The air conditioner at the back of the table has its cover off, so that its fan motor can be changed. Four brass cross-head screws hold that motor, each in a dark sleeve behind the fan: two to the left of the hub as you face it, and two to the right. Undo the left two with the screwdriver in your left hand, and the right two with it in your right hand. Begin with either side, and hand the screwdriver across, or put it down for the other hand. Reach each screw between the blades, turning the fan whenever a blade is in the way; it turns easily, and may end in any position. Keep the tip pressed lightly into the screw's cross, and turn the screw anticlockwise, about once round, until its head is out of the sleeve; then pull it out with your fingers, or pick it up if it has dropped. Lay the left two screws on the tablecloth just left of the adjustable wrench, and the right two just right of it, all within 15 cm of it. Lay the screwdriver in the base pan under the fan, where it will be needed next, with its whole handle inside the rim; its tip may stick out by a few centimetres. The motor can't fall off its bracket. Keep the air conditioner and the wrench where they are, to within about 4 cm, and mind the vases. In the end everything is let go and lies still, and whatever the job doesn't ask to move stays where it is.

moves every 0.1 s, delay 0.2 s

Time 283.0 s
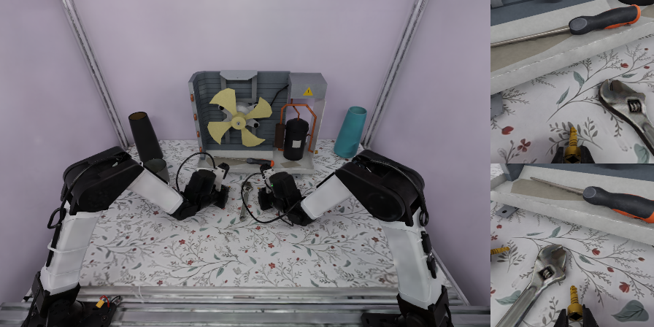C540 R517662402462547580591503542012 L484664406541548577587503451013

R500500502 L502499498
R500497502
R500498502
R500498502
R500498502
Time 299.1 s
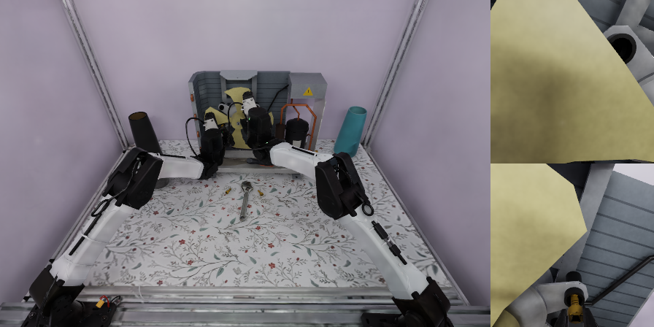C540 R513607455503494600595468495012 L479629458506496600594466493013

R500497492 L497499490496497502500
R498495492 L498498490496497503500
R498494491 L498498489495498503500
R498494494 L498496491496498502500
R496492496 L498495494496498502500
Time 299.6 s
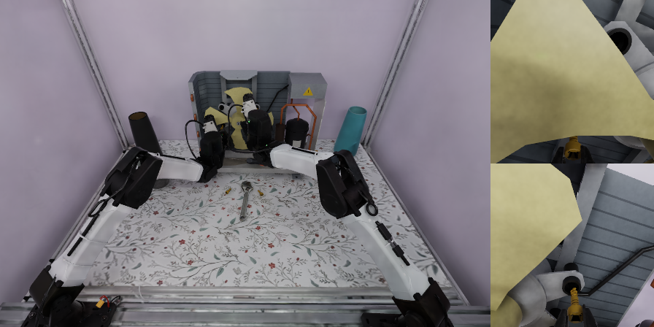C540 R513608452506495600594468493012 L478630455505497600594466494013

R491484497502495501500 L498495496497498502500
R490483497502494502500 L499493497497498502500
R489483498502493502500 L499493497497498502500
R488483498502493502500 L499493497497498502500
R489483498503493501500 L499493497497499502500
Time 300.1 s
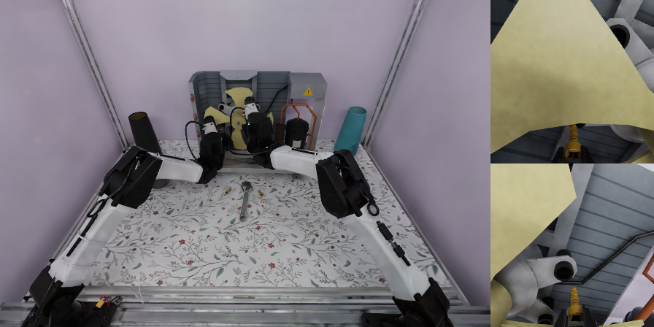C540 R516611451510497599593466489012 L478630454505497600594466495013

R490483498503494502500 L499491498
R491484498503495502500 L501485499
R494489498502497501500 L502484499503501498500
R496494499 L502489500503501498500
R498498500 L502495500
